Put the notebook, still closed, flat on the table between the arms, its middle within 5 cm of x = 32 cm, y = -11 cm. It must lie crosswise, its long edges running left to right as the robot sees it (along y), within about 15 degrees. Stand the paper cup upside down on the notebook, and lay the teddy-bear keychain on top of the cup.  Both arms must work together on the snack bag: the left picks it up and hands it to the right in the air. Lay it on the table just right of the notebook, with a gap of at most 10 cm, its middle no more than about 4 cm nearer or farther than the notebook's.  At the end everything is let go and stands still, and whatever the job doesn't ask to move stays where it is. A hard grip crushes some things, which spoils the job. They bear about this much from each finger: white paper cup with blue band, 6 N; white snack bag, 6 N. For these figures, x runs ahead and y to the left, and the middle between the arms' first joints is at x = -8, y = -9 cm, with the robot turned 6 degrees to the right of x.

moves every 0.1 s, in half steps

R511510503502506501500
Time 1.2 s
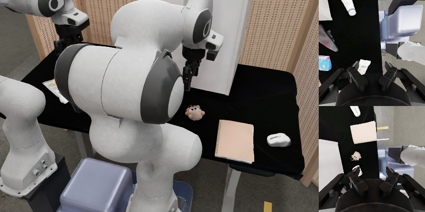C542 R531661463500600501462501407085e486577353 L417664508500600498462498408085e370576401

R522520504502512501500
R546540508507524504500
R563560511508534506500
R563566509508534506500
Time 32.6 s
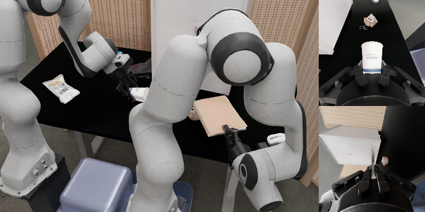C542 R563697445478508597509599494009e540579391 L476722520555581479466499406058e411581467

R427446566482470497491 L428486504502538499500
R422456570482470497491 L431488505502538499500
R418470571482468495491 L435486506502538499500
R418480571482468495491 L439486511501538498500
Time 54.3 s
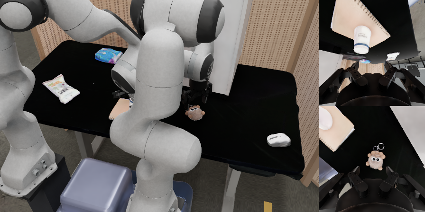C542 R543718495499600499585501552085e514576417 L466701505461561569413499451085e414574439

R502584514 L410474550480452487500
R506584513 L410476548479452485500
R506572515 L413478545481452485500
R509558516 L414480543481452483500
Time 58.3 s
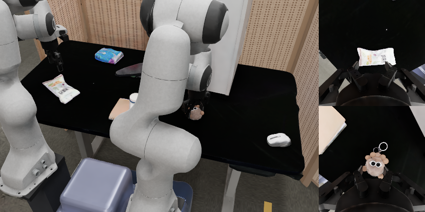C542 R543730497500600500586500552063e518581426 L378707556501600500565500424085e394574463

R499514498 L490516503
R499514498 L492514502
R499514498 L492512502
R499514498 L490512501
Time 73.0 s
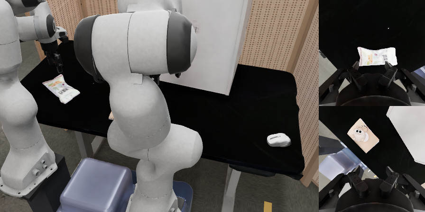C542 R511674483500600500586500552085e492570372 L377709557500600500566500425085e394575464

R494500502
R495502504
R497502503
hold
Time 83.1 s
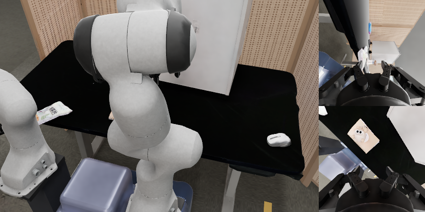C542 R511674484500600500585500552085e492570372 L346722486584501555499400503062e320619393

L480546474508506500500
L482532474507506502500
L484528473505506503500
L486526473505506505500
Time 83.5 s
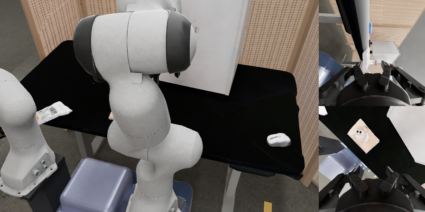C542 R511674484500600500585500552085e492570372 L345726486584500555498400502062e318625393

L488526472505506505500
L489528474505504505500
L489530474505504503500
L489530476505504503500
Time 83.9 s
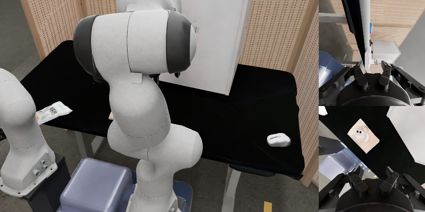C542 R511674484500600500585500552085e492570372 L345729486584500554498400502062e317627393

L489526476505504505500
L487520477505504505500
L487514477505504505500
L487512477504504505500
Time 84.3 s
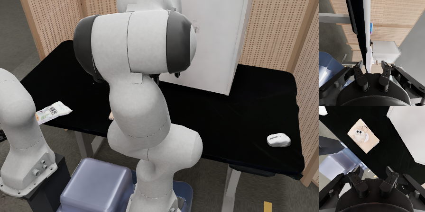C542 R511674484500600500585500552085e492570372 L345730486584499554498400502062e317629393

L489512476504504505500
L489512476504504505500
L490508478503504503500
L494504485
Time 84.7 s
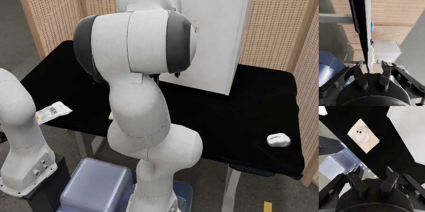C542 R511674484500600500585500552085e492570372 L344732483585500553500400501062e317629393

L498500492
hold
hold
hold
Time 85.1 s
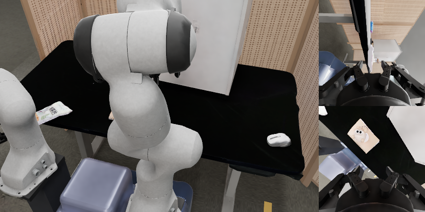C542 R511674484500600500586500552085e492570372 L343732483585500553500400500062e317629393

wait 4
L505500503
L510500507
L525500516
L538500525
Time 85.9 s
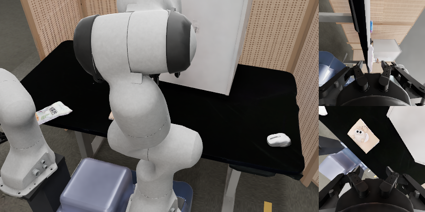C542 R511674484500600500586500552085e492570372 L345731483585499552499400500062e316629393

L550500532501498502500
L558502538
L559500540499494502500
L553498539499494502500
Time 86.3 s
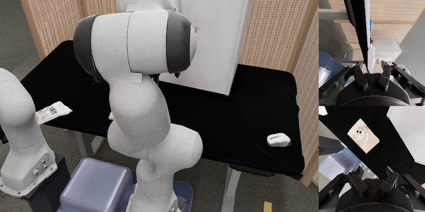C542 R511674484500600500586500552085e492570372 L352732487586499552499400499062e316631393

L541496534499494502500
L532494533499494502500
L525494528499494502500
L520494528499494502500
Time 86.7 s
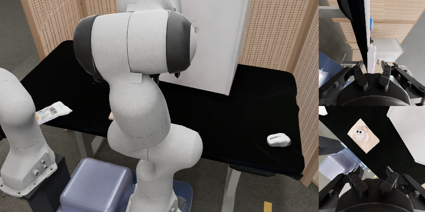C542 R511674484500600500586500552085e492570372 L358732489585499552499400499062e316632393

L518494526499494502500
L518494526499494502500
L516494527499494502500
L518494526499494502500
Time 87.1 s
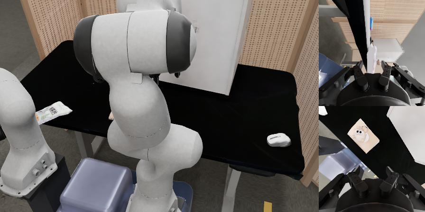C542 R511674484500600500586500552085e492570372 L360732491585499552499400499062e316632393

L513494525499494502500
L508494523499494502468
L503494520499494502468
L500494516498494501472
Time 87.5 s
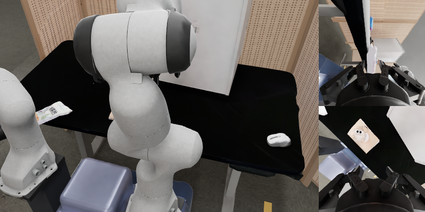C542 R511674484500600500586500552085e492570372 L362732492585499552499400499044e315632393

L500494516498494501482
L499494513498494501491
L500494508
L501494502
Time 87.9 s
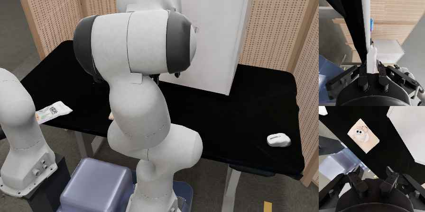C542 R511674484500600500586500552085e492570372 L361732493584499554499400500031e315632393

L501496502
L501496502
L501496502
L501496502
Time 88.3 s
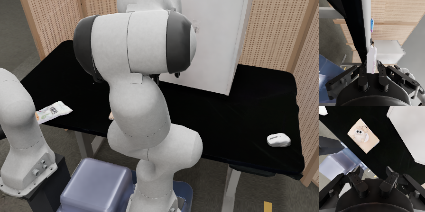C542 R511674484500600500586500552085e492570372 L361732493584500554500400501031e316632394

L501496502
L501496502
L501496502
L501496502
L501496502
L501496502
L501496502
L501496502
L501496502
L501496502
L501496502
L501496502
L501496502
L501496502
R500500500500502506500 L501490502503500497500
R499498498499506511500 L501482502505500495500
R498498499497512526500 L501464502511502487500
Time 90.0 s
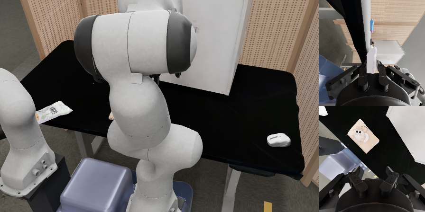C542 R511674484498600501586501550085e493570372 L361732493584500555499400500031e316631393

R495496497496516538500 L501446504515502479500
R495496497494516545500 L505422505518504474500
R496494499493514550500 L508412506517506472500
R493494506495510541500 L505436496509506481500
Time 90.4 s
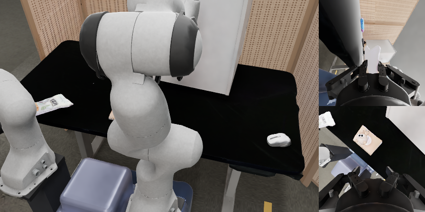C542 R512674482480598501590518540085e495570372 L363719496584485553489401490031e317632391

R493492510494508539493 L508438492503512487500
R489492513496506537493 L510436491496516493500
R489492513496506538500 L514426490493522496500
R492492515496502530500 L510448485491518498500
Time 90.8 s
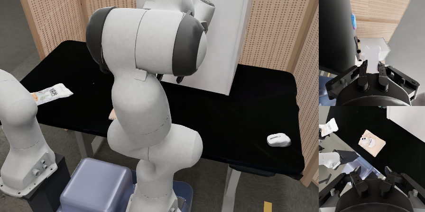C542 R512673481466594502589532534078e497569374 L365707498585478547483402486031e318629391

R494492514496502530500 L514448482487520499500
R494490514497504532500 L515444481488520501500
R494490514498506536500 L518430484488522501500
R496490516500502531500 L514444484488520501500
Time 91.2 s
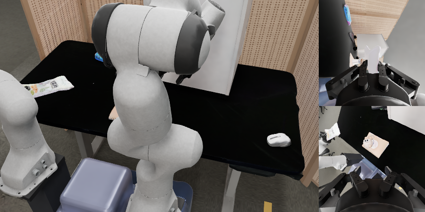C542 R511673481455589503586543528078e499569376 L368696499589478540481403487031e319623392

R498490515500504531500 L520444484488520501500
R498490515499504534500 L525444485488520501500
R496488516500506537500 L532436487488522501500
R500490516500504531500 L523452485488518501500
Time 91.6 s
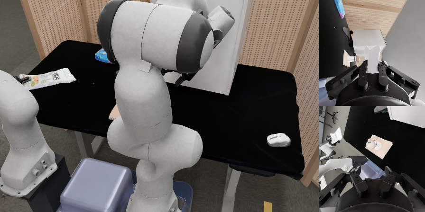C542 R511672481444582505581554523078e501569379 L373685500592477532480403489031e322616394

R503490518500504531500 L534456486488518503500
R503488518501506533500 L540458489488520503500
R502486516502506537500 L551450490490522501500
R505488517502504531500 L539464489490518501500
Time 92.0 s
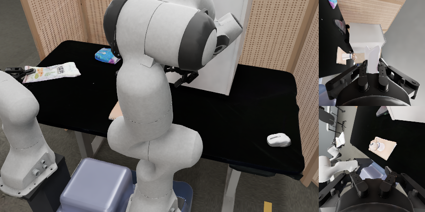C542 R510672480434575507574564518078e503568382 L380675501595477523479403491031e324611396

R507488517502506531493 L547472491490518503500
R507486517503506532493 L556478491490518503500
R507486517504508536495 L567476494490520503500
R509488516504506530500 L553486496490516503500
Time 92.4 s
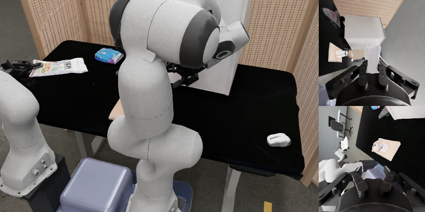C542 R510671480425566510567573513071e505568385 L390669500596477515478403493031e324608398

R511488518504506530500 L560498500488516503500
R509486518505506532500 L565506503488518503500
R507484519505508534500 L578506505491520505500
R509486518506506529500 L564508507491518505500
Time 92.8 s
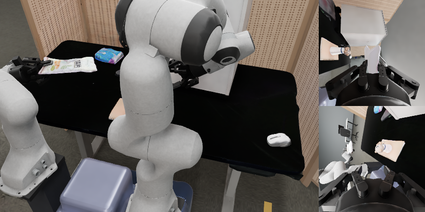C542 R510671480419557513559580509071e507569387 L399666499597477509477403496031e323607401

R511488518506508529500 L569510508493518504500
R512486520507508531500 L571510509495518504500
R512484520506510536500 L582510510494520502500e466506584
R514486519506508529500 L565510511496516501500e470506577
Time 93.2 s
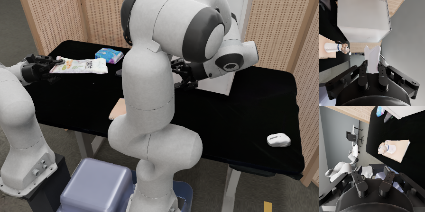C542 R510670480413546517547588505071e509569391 L413666499597477499477403500031e319607410

R516488518506510529489 L570510512496516501500
R516488518507510531489 L574512512499516502500
R516484518507512533492 L583510514501518502500
R516488518508510529500 L568510512500516500500
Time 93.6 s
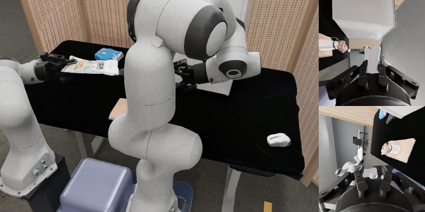C542 R510669480409535522536593501060e511570395 L425666499597478491478403503031e316608421

R516488518508510529500 L572508513500516500500
R515488517509510531500 L575508516500516500500e481526609
R515486517509512533500 L583508520500518500500e485528623
R517488516510512528500 L566508521502514499500
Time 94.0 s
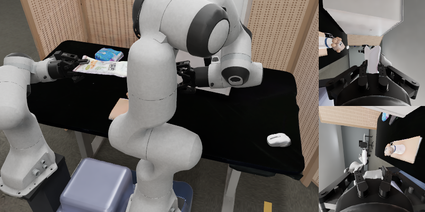C542 R510668480406524526524597498060e514571399 L437665498596477483477403505031e313611434

R517490516510512528500 L571508524502516499500
R516490514509514531500 L574508525502516499500
R514488513509514531500 L580508527500516500500
R516490512509514526500 L570508526500514500500
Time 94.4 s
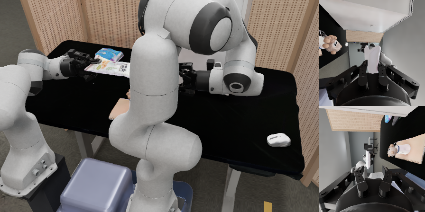C542 R511668481406513531512599496060e516572403 L448665498594477475478403507031e312615448

R516492512510512522500 L564508528500514500500
R516490512511510518500 L556510528502512499500
R514488513513508515500 L547512528500508500500
R514488513512508513500 L541512528500506500500
